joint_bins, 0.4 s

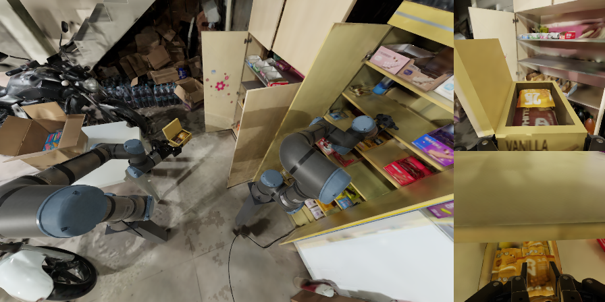R joints -152 -75 -120 -19 72 11, 61 -1004 618, 10 -84 -53, -99 -12 0, 30. L joints -100 -73 -140 -162 -59 188, 348 91 405, 72 -66 -22, -67 -74 0, 79. Camera -324 -13 1188, 57 -20 -80, -21 -97 10

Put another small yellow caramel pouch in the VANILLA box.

131 138 124 123 144 123 51 128 128 128 128 128 128 178
